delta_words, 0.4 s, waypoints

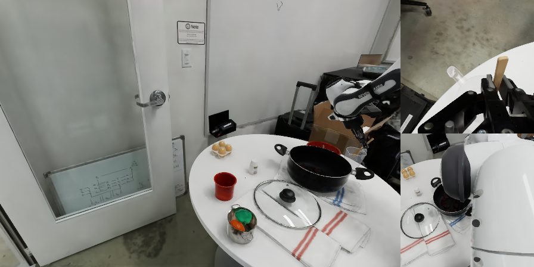R 790 465 796, 56 79 -26, -41 -1 -91, 9. Camera 595, 1 46 89, 100 -2 0

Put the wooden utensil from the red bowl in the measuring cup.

R left 3 down 31 away 12 tipaway 1 cw 1 close 9
